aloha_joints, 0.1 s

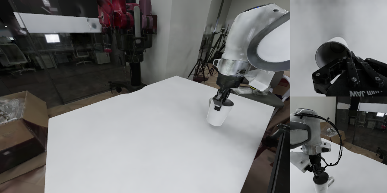R joints -14 1 2 -157 -11 157 -3, 387 -87 139, -2 -8 -100, -2 100 -8, 6. Camera 292 400 426, 68 -53 -51, -62 -78 -1
[-0.248, 0.017, 0.043, -2.738, -0.192, 2.746, -0.046, 0.06]

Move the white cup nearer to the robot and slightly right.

[-0.290, -0.099, 0.007, -2.859, -0.196, 2.766, -0.118, 0.00]
